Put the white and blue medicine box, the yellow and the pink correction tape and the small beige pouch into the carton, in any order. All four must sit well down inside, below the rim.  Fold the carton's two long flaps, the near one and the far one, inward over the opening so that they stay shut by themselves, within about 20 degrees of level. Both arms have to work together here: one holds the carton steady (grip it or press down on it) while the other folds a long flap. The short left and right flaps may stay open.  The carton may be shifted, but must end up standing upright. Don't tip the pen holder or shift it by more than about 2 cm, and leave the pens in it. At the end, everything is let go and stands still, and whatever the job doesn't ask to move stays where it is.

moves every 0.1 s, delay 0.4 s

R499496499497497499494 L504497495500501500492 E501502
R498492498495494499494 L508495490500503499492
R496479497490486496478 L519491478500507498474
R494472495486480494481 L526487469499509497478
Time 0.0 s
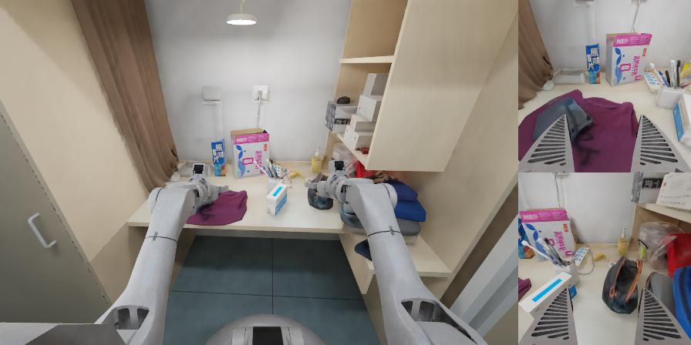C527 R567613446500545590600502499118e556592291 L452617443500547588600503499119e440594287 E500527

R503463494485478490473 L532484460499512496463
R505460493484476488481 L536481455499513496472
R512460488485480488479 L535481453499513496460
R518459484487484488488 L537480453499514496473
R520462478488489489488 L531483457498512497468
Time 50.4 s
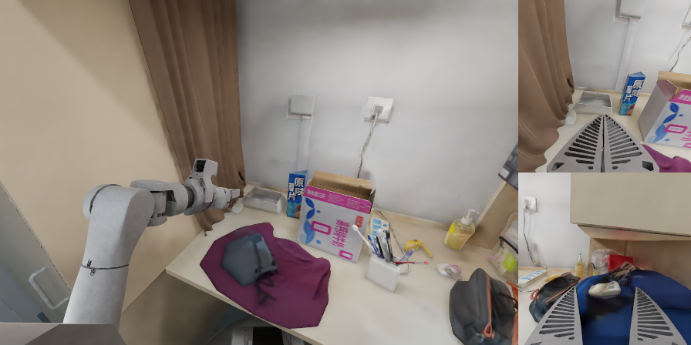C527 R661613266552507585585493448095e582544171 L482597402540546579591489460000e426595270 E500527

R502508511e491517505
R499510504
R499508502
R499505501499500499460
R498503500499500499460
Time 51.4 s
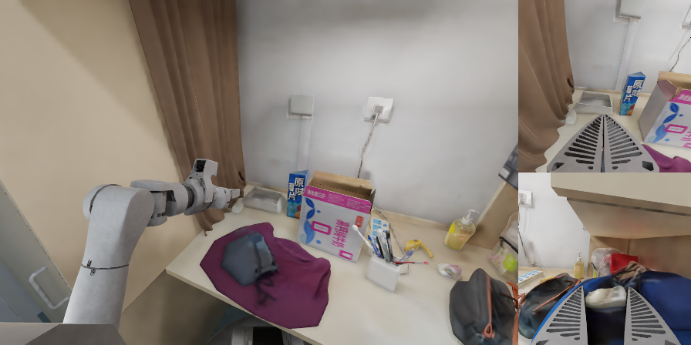C527 R668617279552507585585492449071e579555175 L482597402540546579591489460000e426595270 E500527

R499491499
R495486492
R492482486e483484490
R492485485e479489491
R492492487
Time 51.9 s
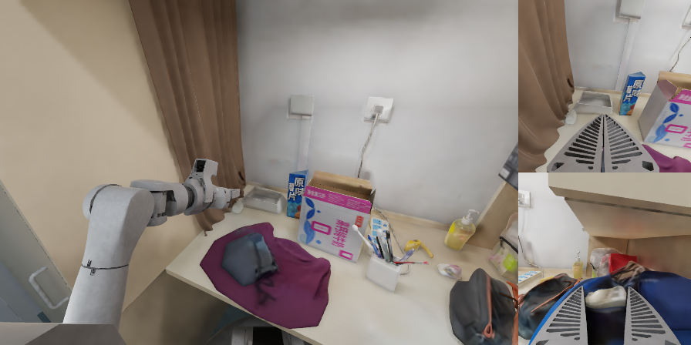C527 R668617278553507585585493448071e578555175 L482597402540546579591489460000e426595270 E500527

R495496493
R498497498
R498497500
R498497500
R498497500
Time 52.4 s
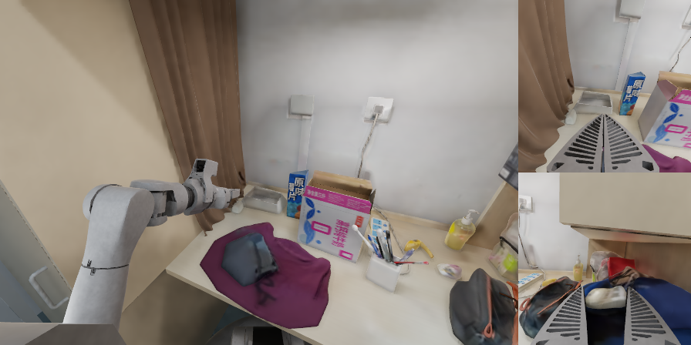C527 R666611273553507585585493448071e573550171 L482597402540546579591489460000e426595270 E500527

R498497500
R499497500
hold
hold
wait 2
R495498497
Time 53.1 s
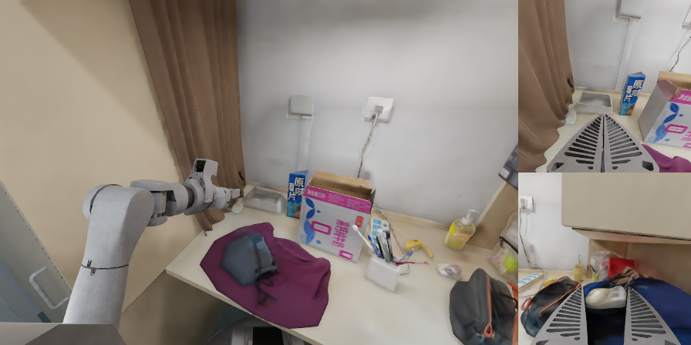C527 R665611273553507585585492448071e572549171 L482597402540546579591489460000e426595270 E500527

R491496493499500501490
R483499508497500503490
R476503524495500505490e482488494
R468505540494500507490e478489495
R466503548493501508490
R467497555495501507490
R469493559496500505490e489513503
R474487562499500504490e487529509
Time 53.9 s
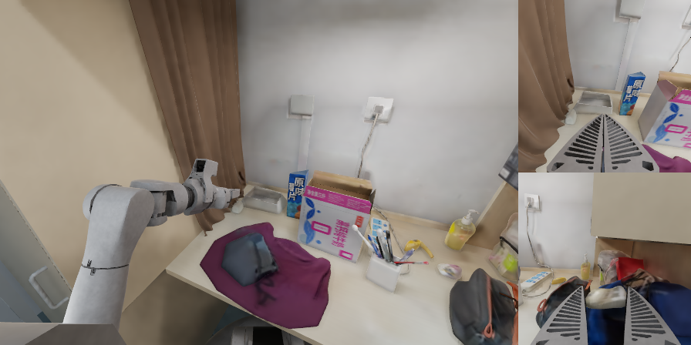C527 R656609280551513585586494450071e569545169 L482597402540546579591489460000e426595270 E500527

R483480562503501503490
R485475565504500502490
R486473567505500501490e510550526
R486471567506500501490e509557534
R490468566507501500490
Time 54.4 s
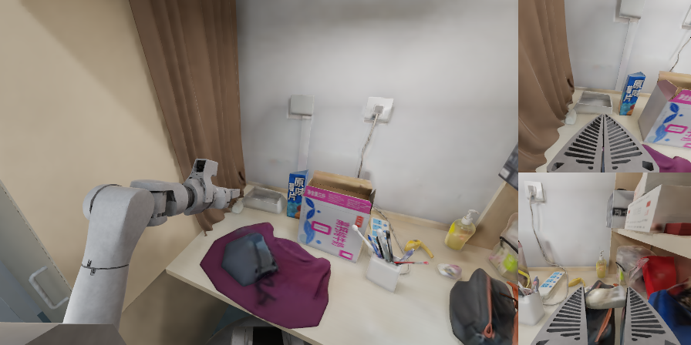C527 R642605309550522584586498449071e565549171 L482597402540546579591489460000e426595270 E500527

R488468567507500500490
R485468568506498500490
R481470567504497501490
R478471567503496501490e516543568
R473473567501494502490e514537573
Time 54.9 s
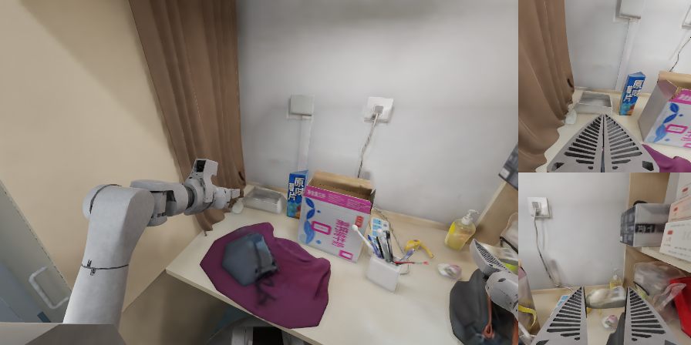C527 R637592340551516585585503448070e572572186 L482597402540546579591489460000e426595270 E500527

R470476565499494503490
R464477563496492502487
R461478561495491502487
R458481558493490503487
R456483556491488503490
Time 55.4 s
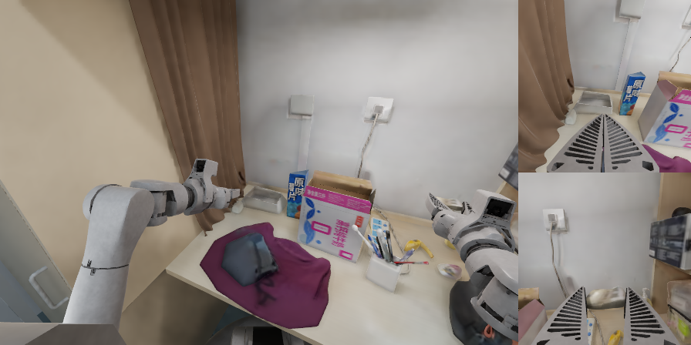C527 R627580372545514588588506454068e581592217 L482597402540546579591489460000e426595270 E500527

R454484552489487502490e488489599
R454486548488487502490e481480596
R451487545488487502490
R452487543487487501490
R457489537490486501490e517460553
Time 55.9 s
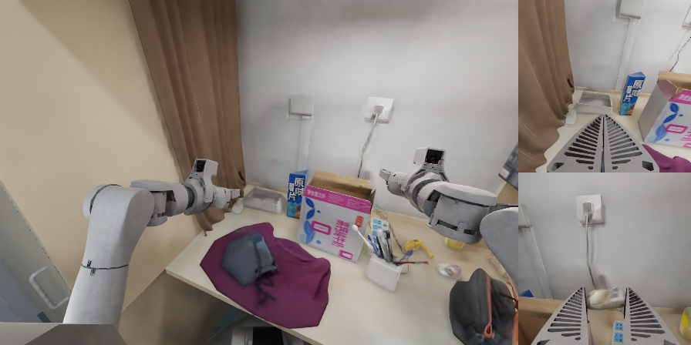C527 R608575399529528591594507468068e586597255 L482597402540546579591489460000e426595270 E500527

R487489520496494499490
R501492506
R499498501
hold
hold
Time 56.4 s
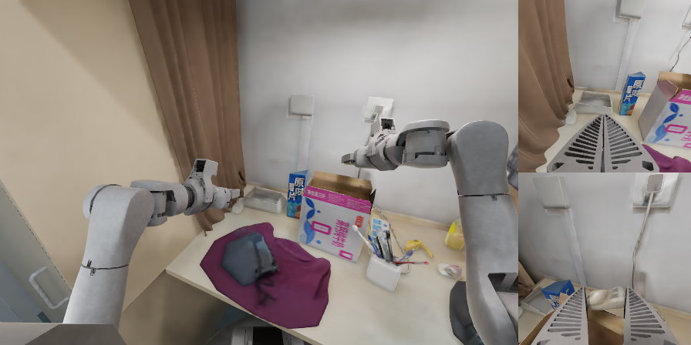C527 R584573421505550587599506491068e584583294 L482597402540546579591489460000e426595270 E500527

R497500501499495499490
R495499501498492499490
R493498502496487499490
R490498504494483499490e549466503
R496497503490487497490e546453511
R499493503488492496490
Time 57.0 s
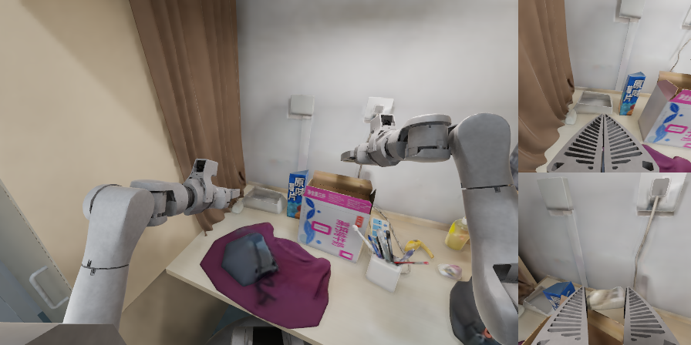C527 R583572422503550587600505493068e587581295 L482597402540546579591489460000e426595270 E500527

R503487503487497496490
R501486501485499495490e513436529
R505482500487502496490e506442526
R509474500490505497490
R505482496491505498490
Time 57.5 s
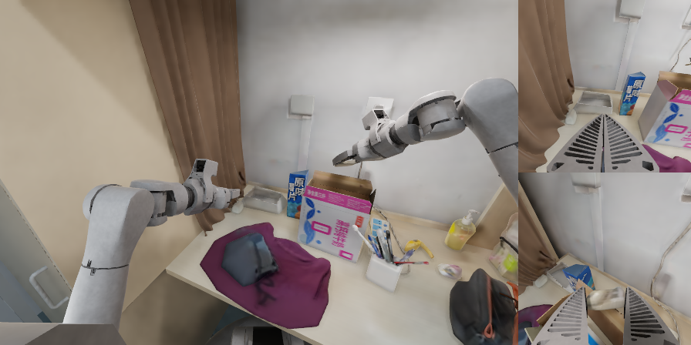C527 R575576422485566573598503518067e605561301 L482597402540546579591489460000e426595270 E500527

R505482495494505498490
R507482493495506499490
R507482491494507499490
R507482490494508499490e508450495
R505479490495509500490
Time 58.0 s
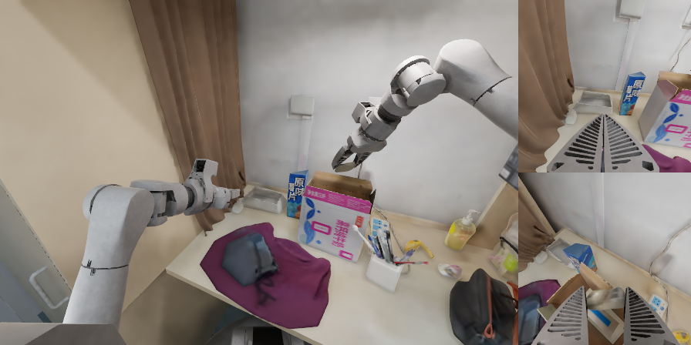C527 R574578417491584553599501515067e608536310 L482597402540546579591489460000e426595270 E500527

R503479489496510501490
R504485487496510500490
R502486489497509500490
R500487492498507501490
R499489497500504501490
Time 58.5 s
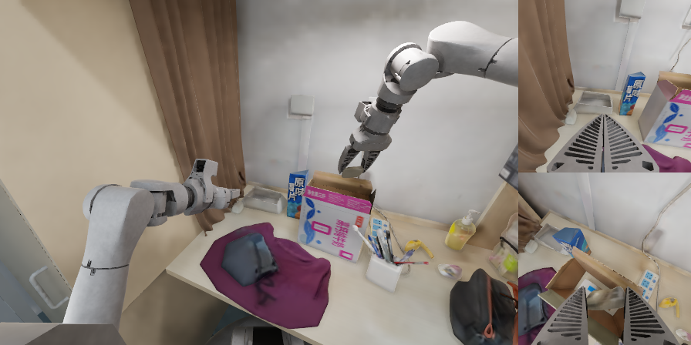C527 R577578409498592540600500504067e613517308 L482597402540546579591489460000e426595270 E500527

R499493501e500491497
R498497501
R497497501
R497498501
R497499500
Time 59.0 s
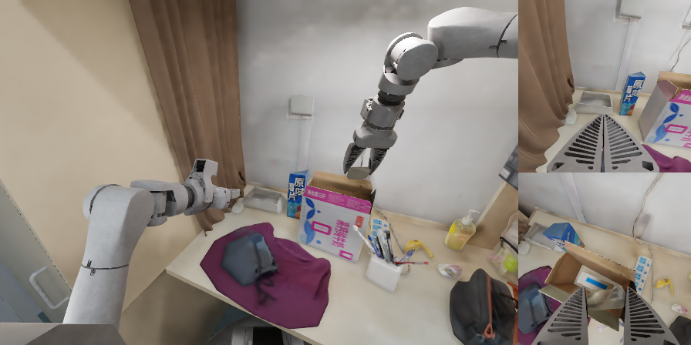C527 R580576402503594533599500490067e614504305 L482597402540546579591489460000e426595270 E500527

R498499500
hold
hold
hold
hold
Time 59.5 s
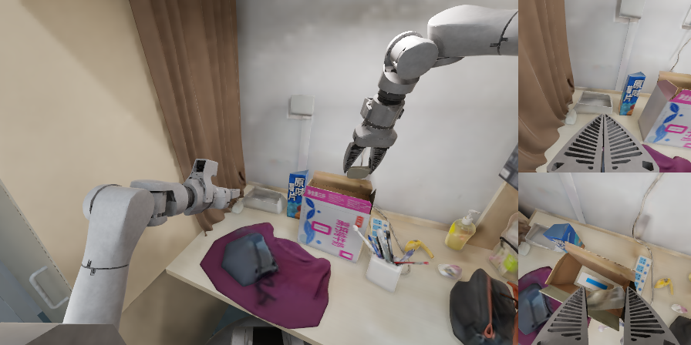C527 R579575403503594533599500490067e614503305 L482597402540546579591489460000e426595270 E500527

R499509501499500500490
R497517501498500500490
R497535502495500499490
R496548503494500499490e486506514
R497557501495500499490e490508511
R498551505
R500554504
R502558501
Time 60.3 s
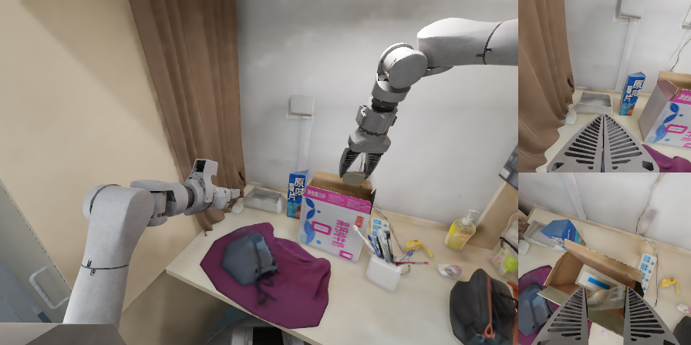C527 R577581404502595531599501489067e612504307 L482597402540546579591489460000e426595270 E500527

R502552500
R502545500
R502535501
R502530500
R502524500
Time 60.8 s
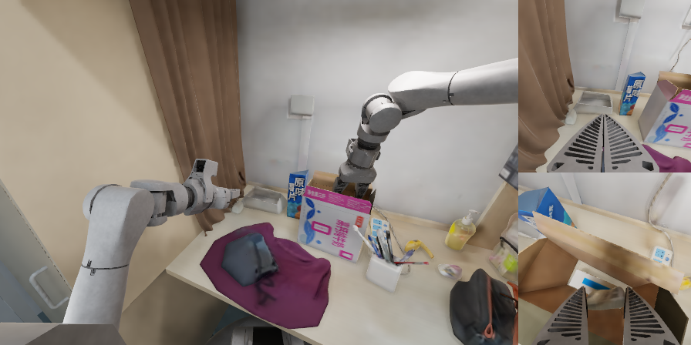C527 R576610406502596527599501489067e609513311 L482597402540546579591489460000e426595270 E500527

R502520499
R502512499499500499514
R503507499499499499512
R502504499499499500509
R502504497
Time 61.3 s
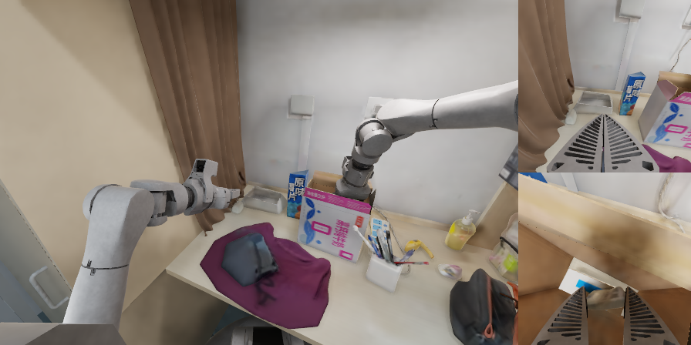C527 R576624407502596527599501489067e607519313 L482597402540546579591489460000e426595270 E500527

R502503497
R501503497
R501502498
hold
hold
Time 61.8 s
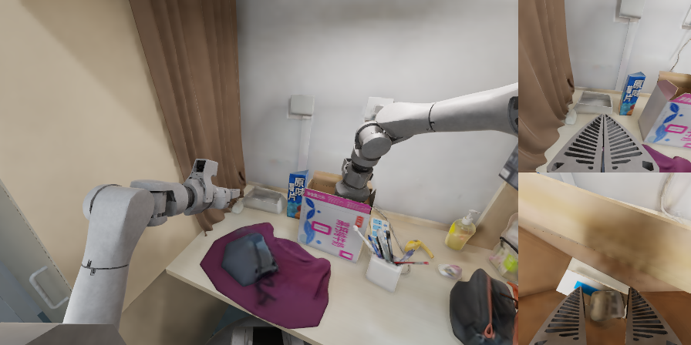C527 R576626408502596527599501489077e606520313 L482597402540546579591489460000e426595270 E500527

hold
hold
R500492500501500500500
R500484500
R500463503503501500500
R498447503504501500500
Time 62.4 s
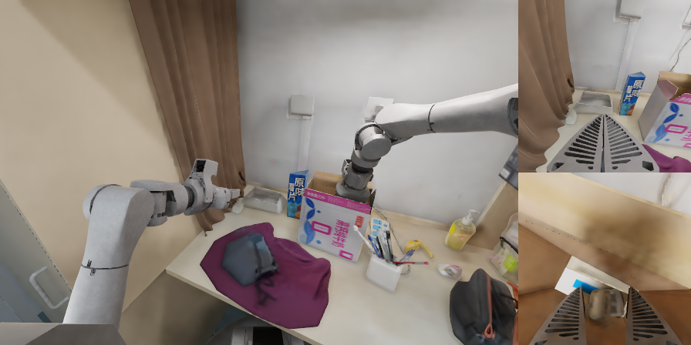C527 R577626407502597526599501490077e607520313 L482597402540546579591489460000e426595270 E500527

R498435505505500500500
R498428504506500501500
R508429499505497501500
R518434494503495500500
R536454486500491500490
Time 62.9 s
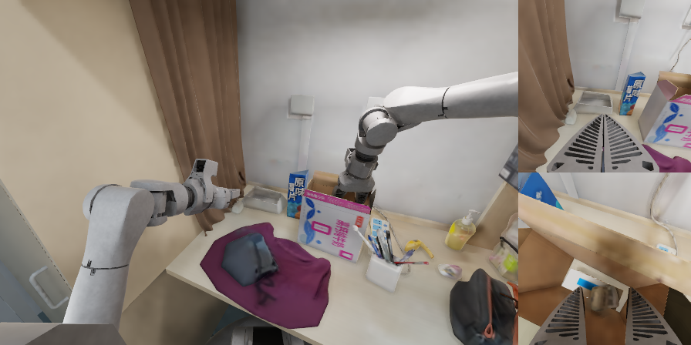C527 R577612406504596529599499490077e610514310 L482597402540546579591489460000e426595270 E500527

R549471480498487500490
R549489478497488500489
R540498480497490500495
R530505482496491500495e506502493
R523508484496493501500e504495493
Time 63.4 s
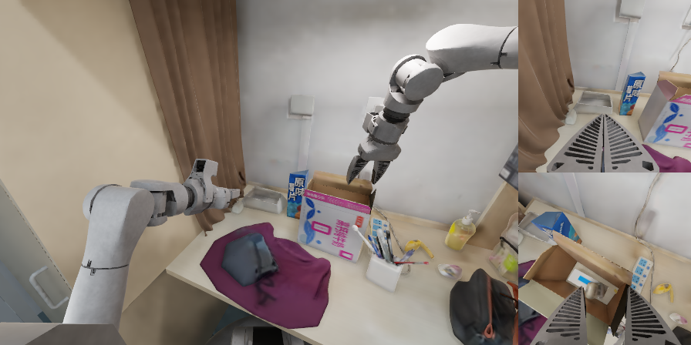C527 R588585402501595532600498501069e615504303 L482597402540546579591489460000e426595270 E500527

R519503490498493501500
R518501492498492500500
R518506489497491500495
R518507489497490499495
R521510491498488499500e506490487
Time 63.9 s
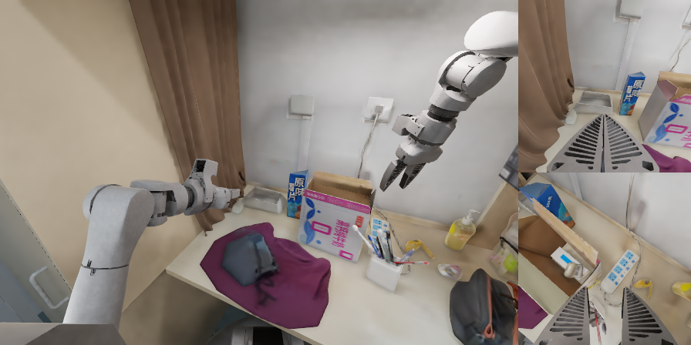C527 R606586393498596527598497519059e620505298 L482597402540546579591489460000e426595270 E500527

R524512491498485499500e506489486
R532512493498479498500
R537523489496474497500
R540533486495471495495
R541539485495470494495
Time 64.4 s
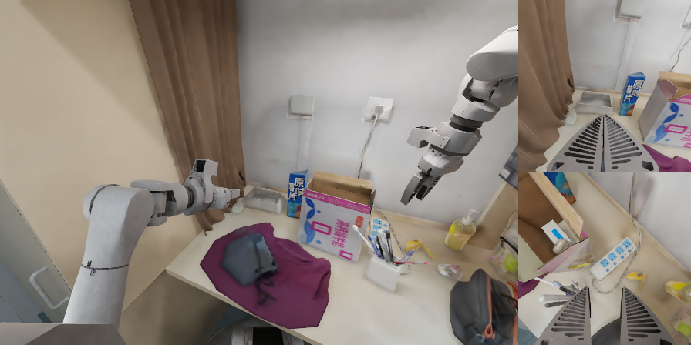C527 R618593386497598519594496534055e622505294 L482597402540546579591489460000e426595270 E500527

R541545483494470494500
R541547482494470493500
R540551481495471492500
R538554481496472493500
R527555486497480495500
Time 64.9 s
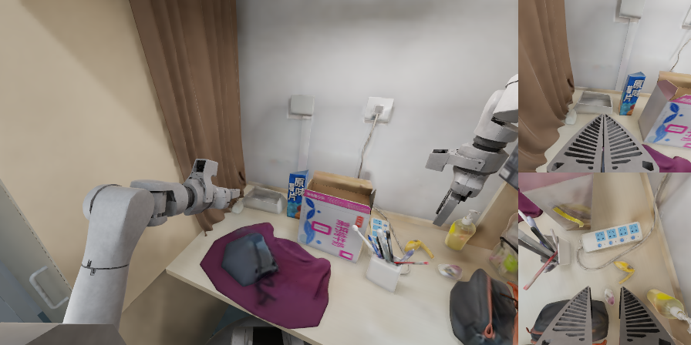C527 R641608378500600509564492577050e626508289 L482597402540546579591489460000e426595270 E500527

R516555489497489497500
R507541494498495499500
R501529496e497521504
R497514499
R500507494
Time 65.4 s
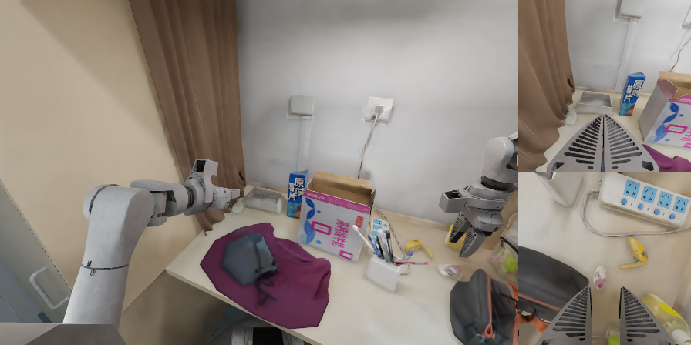C527 R659634371510599506524492597050e626519290 L482597402540546579591489460000e426595270 E500527

R500501498
hold
hold
hold
hold
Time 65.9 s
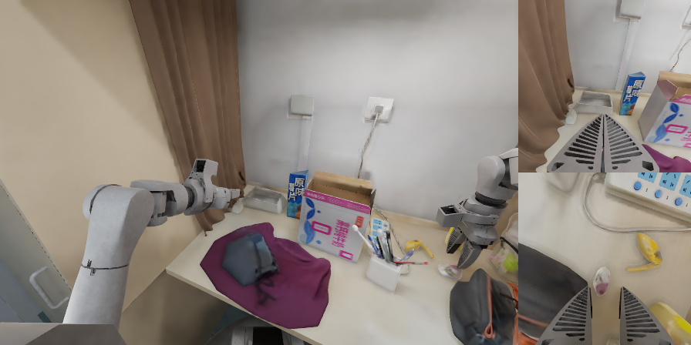C527 R660643370511599505521493597050e625527292 L482597402540546579591489460000e426595270 E500527

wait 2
R499502499500503500500
R499504499500506500500
R498510499500513500500
R498515499500519500500
R500524498500514500500
R501530498500507500500
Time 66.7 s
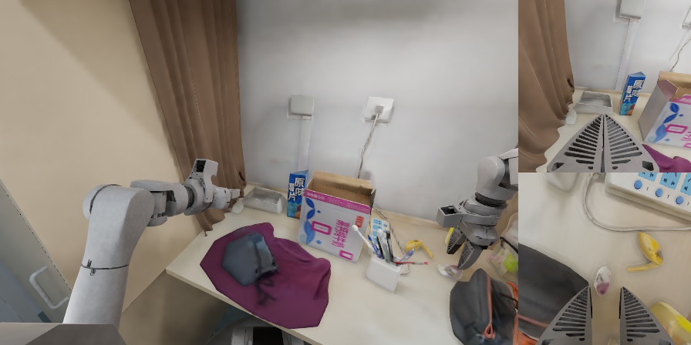C527 R660644369511599504523493597050e625527292 L482597402540546579591489460000e426595270 E500527

R501528496499503500500
R500522497
R499512499500500500470
R499505500500500500470
R499501501500500500488
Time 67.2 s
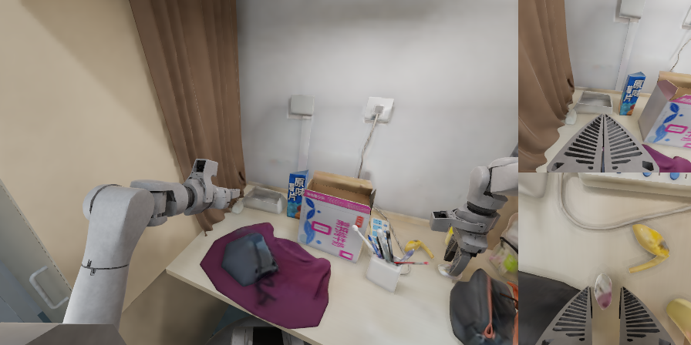C527 R660653370511599502543493590050e622533295 L482597402540546579591489460000e426595270 E500527

R498501501500500500489
R498501500501500500489
R498501500500500500489
R498493500
R498485500
